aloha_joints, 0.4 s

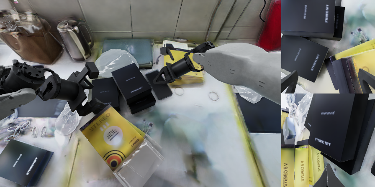R joints -60 -47 90 71 -81 -44 46, 591 -157 145, -11 78 -61, 49 -49 -72, 0. L joints 39 52 -67 -115 56 51 -1, 489 59 206, 29 -47 -83, -85 -53 1, 89. Camera 254 -105 639, 49 2 -87, 1 -100 -1
[0.681, 0.910, -1.167, -2.000, 0.974, 0.898, -0.011, 0.99, -1.050, -0.812, 1.577, 1.240, -1.408, -0.759, 0.794, 0.00]

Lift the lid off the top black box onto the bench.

[0.896, 0.855, -1.315, -1.827, 0.932, 0.867, 0.166, 0.99, -1.069, -0.747, 1.576, 1.090, -1.402, -0.755, 0.841, 0.00]
